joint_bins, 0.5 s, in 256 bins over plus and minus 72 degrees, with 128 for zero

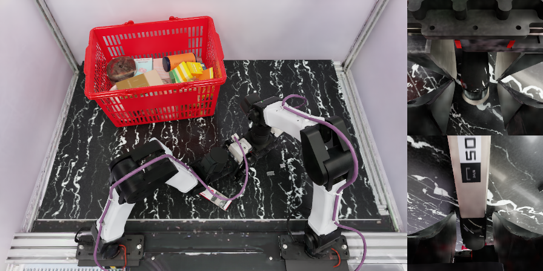R joints 25 112 76 -55 0 78, 299 -128 30, 0 0 -100, -80 -60 0, 51. L joints -57 120 49 49 -4 -1, 286 -110 21, 56 -74 -36, -80 -60 -1, 60. Camera -170 13 957, 51 1 -86, 0 -100 -1

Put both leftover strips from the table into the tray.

116 112 123 117 128 132 144 124 98 130 82 123 122 164
